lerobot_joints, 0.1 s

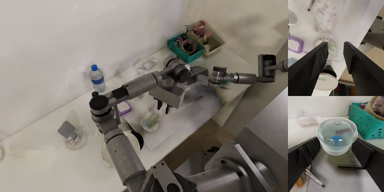R joints 127 -87 -121 -86 -23 77 68, 515 -225 39, 85 -16 -50, -18 -98 1, 68. L joints 2 82 -16 -87 -84 90 -27, 336 77 144, 0 0 -100, -94 -33 0, 32. Camera -4 467 952, 45 -36 -81, -63 -78 0
{"right_j1.pos": 126.5, "right_j2.pos": -87.1, "right_j3.pos": -120.7, "right_j4.pos": -85.6, "right_j5.pos": -22.9, "right_j6.pos": 76.8, "right_j7.pos": 67.6, "right_grip.pos": 95, "left_j1.pos": 2.4, "left_j2.pos": 81.9, "left_j3.pos": -16.5, "left_j4.pos": -87.3, "left_j5.pos": -84.5, "left_j6.pos": 89.5, "left_j7.pos": -27.0, "left_grip.pos": 44}

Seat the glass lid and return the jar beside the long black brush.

{"right_j1.pos": 126.5, "right_j2.pos": -87.6, "right_j3.pos": -121.4, "right_j4.pos": -82.4, "right_j5.pos": -23.8, "right_j6.pos": 74.9, "right_j7.pos": 69.6, "right_grip.pos": 44, "left_j1.pos": 2.4, "left_j2.pos": 81.9, "left_j3.pos": -16.5, "left_j4.pos": -87.3, "left_j5.pos": -84.5, "left_j6.pos": 89.5, "left_j7.pos": -27.0, "left_grip.pos": 42}
